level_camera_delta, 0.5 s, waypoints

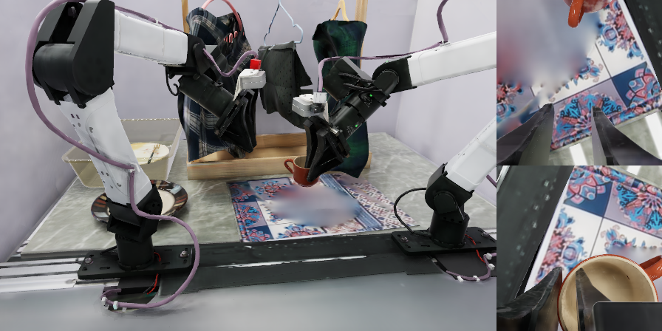R 126 291 650, -72 63 -30, -49 -16 86, 12. L 7 250 713, 82 56 -13, -23 10 -97, 28. Camera 439, 0 39 92, 100 0 0

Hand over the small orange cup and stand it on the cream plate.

R504503491497494501488 L530520491495520491501
